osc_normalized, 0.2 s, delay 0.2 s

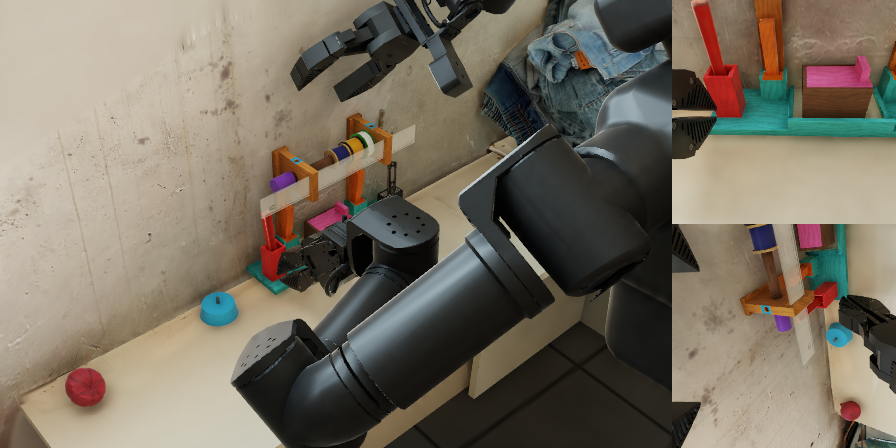R 523 107 306, 52 53 -67, -17 83 53, 108. L 472 192 54, 73 1 -68, -68 -1 -73, 6. Camera -318 775 904, 60 -51 -61, -65 -76 0

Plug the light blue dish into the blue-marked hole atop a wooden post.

[0.000, 0.000, 0.000, 0.000, 0.000, 0.000, -1.00, 0.034, 0.089, 0.037, -0.122, 0.161, 0.073, 0.42]
